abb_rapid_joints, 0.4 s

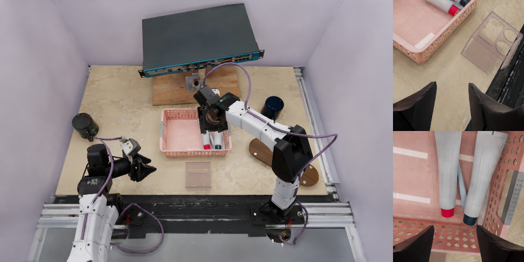R joints 41 105 90 -55 13 30, 309 -56 127, 37 6 -93, 16 -99 0, 52. L joints 5 26 19 -31 59 19, 160 176 133, 47 -82 -34, -79 -56 25, 42. Camera -160 17 970, 48 -1 -88, 0 -100 1
T_ROB_R: MoveAbsJ [41.1,105.1,89.9,-54.6,12.6,29.9], vmax, fine, tool0;
T_ROB_R: g_MoveTo 52.0;
T_ROB_L: MoveAbsJ [5.4,26.4,19.0,-30.9,59.0,19.0], vmax, fine, tool0;
T_ROB_L: g_MoveTo 41.9;

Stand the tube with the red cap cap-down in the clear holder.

T_ROB_R: MoveAbsJ [39.1,107.5,94.8,-57.0,15.5,34.3], vmax, fine, tool0;
T_ROB_R: g_MoveTo 51.0;
